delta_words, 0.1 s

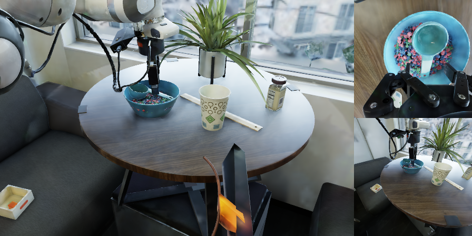R -65 409 842, 6 100 1, -2 0 100, 72. Camera 488, 0 53 85, 100 0 0

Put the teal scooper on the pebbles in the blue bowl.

R left 5 up 56 tipleft 1 open 16
